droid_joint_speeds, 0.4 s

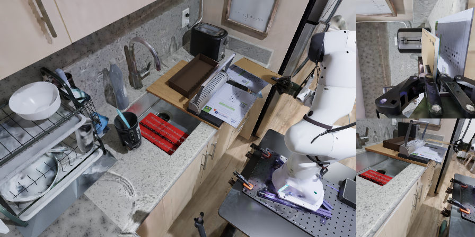R joints -58 33 -27 -134 113 83 108, 295 -493 227, 98 -20 0, 0 1 -100, 7. Camera 157 654 1074, 38 -52 -77, -81 -59 0

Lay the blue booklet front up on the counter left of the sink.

[0.00, 0.00, 0.00, 0.00, 0.00, 0.00, 0.00, 1.00]
